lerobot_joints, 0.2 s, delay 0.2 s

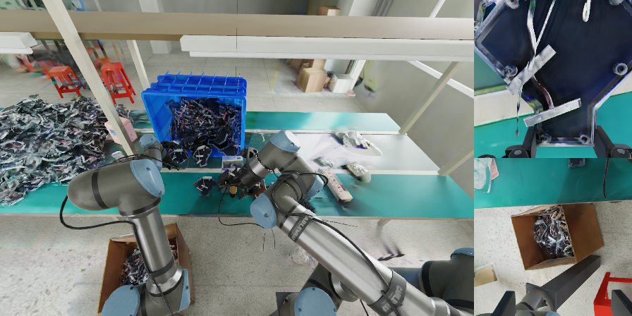R joints -46 -69 -113 -64 115 49, 322 -21 372, 0 55 -84, 1 -84 -55, 87. L joints -71 -120 -95 -43 77 27, 708 345 69, 27 -16 -95, -18 -98 12, 55. Camera -78 -48 967, 70 0 -71, 1 -100 1
{"right_j1.pos": -45.8, "right_j2.pos": -68.7, "right_j3.pos": -112.9, "right_j4.pos": -64.2, "right_j5.pos": 114.8, "right_j6.pos": 48.8, "right_grip.pos": 99, "left_j1.pos": -71.1, "left_j2.pos": -120.3, "left_j3.pos": -95.2, "left_j4.pos": -43.5, "left_j5.pos": 77.2, "left_j6.pos": 26.9, "left_grip.pos": 63}

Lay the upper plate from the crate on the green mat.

{"right_j1.pos": -45.8, "right_j2.pos": -68.7, "right_j3.pos": -112.9, "right_j4.pos": -64.2, "right_j5.pos": 114.8, "right_j6.pos": 48.8, "right_grip.pos": 100, "left_j1.pos": -63.5, "left_j2.pos": -111.9, "left_j3.pos": -109.5, "left_j4.pos": -49.5, "left_j5.pos": 91.3, "left_j6.pos": 26.5, "left_grip.pos": 17}
